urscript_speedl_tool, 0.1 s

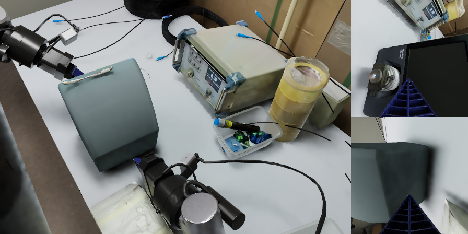R -100 636 370, -49 39 78, 19 92 -34, 0. L -227 553 566, 84 53 -10, 43 -76 -49, 0. Camera 718, 0 78 63, 100 0 0

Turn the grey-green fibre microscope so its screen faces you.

speedl(in_tool([0.004, 0.005, -0.002, 0.00, 0.00, 0.00]), a=5) # right
rq_move(255) # right
speedl(in_tool([-0.003, -0.001, 0.004, 0.00, 0.00, 0.00]), a=5) # left
rq_move(255) # left
